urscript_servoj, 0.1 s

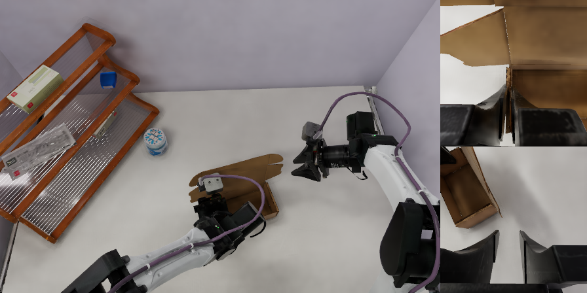R joints -6 115 85 -48 -59 -72, 413 -220 104, 20 84 -50, 96 -26 -6, 35. L joints -56 113 73 -29 -47 -62, 312 20 44, 74 20 -65, 26 -97 -1, 8. Camera 58 13 918, 46 -3 -89, -4 -100 1
servoj([-0.1054, 2.0093, 1.4807, -0.8353, -1.0300, -1.2539]) # right
rq_move(152) # right
servoj([-0.9771, 1.9807, 1.2738, -0.5028, -0.8164, -1.0740]) # left
rq_move(232) # left

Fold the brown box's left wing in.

servoj([-0.0850, 2.1094, 1.6510, -1.0767, -1.1029, -1.3849]) # right
rq_move(148) # right
servoj([-0.9785, 1.9869, 1.2755, -0.5146, -0.8039, -1.0785]) # left
rq_move(255) # left
